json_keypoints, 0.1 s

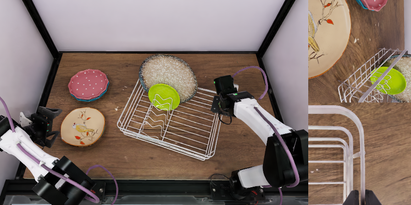R 319 -282 114, 45 -20 -87, -33 -94 5, 4. L 201 366 208, 70 -35 -63, 57 -26 78, 87. Camera -178 7 935, 54 1 -84, 0 -100 -1
{"right": {"points": [265.0, -258.1, 219.0, 322.6, -270.9, 113.8, 314.9, -293.3, 115.0]}, "left": {"points": [117.1, 407.2, 283.2, 231.4, 352.0, 249.5, 170.3, 379.4, 166.4]}}

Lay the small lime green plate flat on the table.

{"right": {"points": [272.2, -240.0, 220.2, 330.6, -247.9, 115.2, 324.7, -267.0, 115.3]}, "left": {"points": [117.2, 407.2, 283.3, 231.8, 351.9, 249.8, 169.9, 379.6, 166.0]}}
